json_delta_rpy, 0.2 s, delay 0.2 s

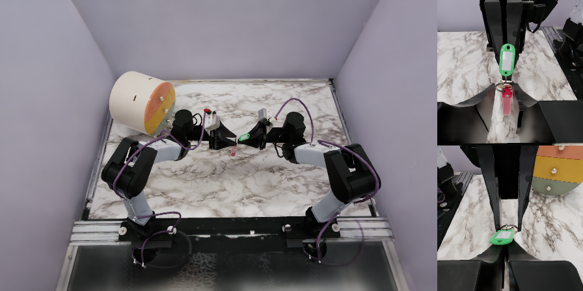R 289 -46 188, 3 100 -1, 100 -3 -2, 2. L 293 -16 191, -3 -100 -1, -100 3 1, 29. Camera -173 44 954, 50 -1 -87, -2 -100 0

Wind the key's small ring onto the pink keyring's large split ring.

{"right": {"position": {"x": -0.1, "y": -0.3, "z": 0.0}, "grip": 0.00}, "left": {"position": {"x": -1.3, "y": -0.2, "z": -0.8}, "rotation": {"roll": -0.4, "pitch": -7.3, "yaw": 0.0}, "grip": 0.21}}
